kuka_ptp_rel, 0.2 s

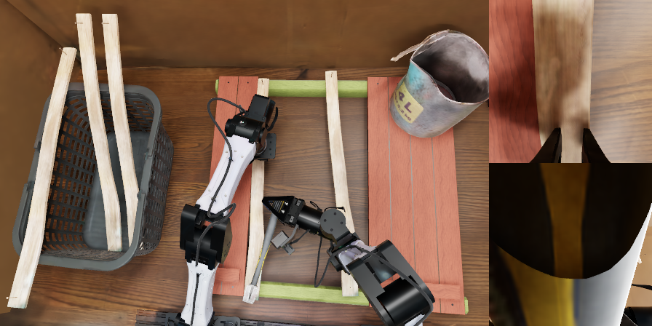R joints 34 117 36 76 -33 -94, 323 82 126, 38 92 -6, 3 5 100, 36. L joints -16 137 121 -68 -1 -15, 473 113 66, 11 -1 -99, -3 -100 0, 13. Camera 156 7 1128, 26 13 -96, 4 -99 -13

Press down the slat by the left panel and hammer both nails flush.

R: PTP_REL {A1 -0.36, A2 0.08, A3 0.31, A4 -0.46, A5 -0.97, A6 19.02}
R: GRIP(0.0)
L: GRIP(12.1)
